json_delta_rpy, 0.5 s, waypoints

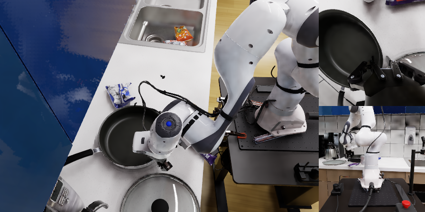R 522 253 30, 13 -16 -98, -66 72 -20, 48. Camera 488 640 898, 2 -60 -80, -100 -4 0

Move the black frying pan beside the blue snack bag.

{"arm": {"position": {"x": 3.9, "y": 1.7, "z": -2.8}, "rotation": {"roll": -0.8, "pitch": -0.9, "yaw": -0.7}, "grip": 0.00}}
